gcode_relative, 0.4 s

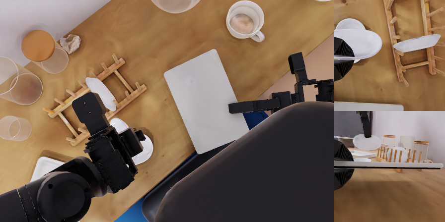R 146 -197 76, 56 80 -23, -6 -24 -97, 11. L 256 60 135, 17 -20 -96, -21 -96 17, 4. Camera 159 24 887, 12 -9 -99, -63 -78 0

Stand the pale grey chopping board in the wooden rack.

T1 G91 G1 X35.9 Y8.0 Z28.0 A-8.0 B1.3 C1.1 S0.0
T2 G91 G1 X17.0 Y6.2 Z15.2 A-7.8 B1.3 C1.4 S0.0
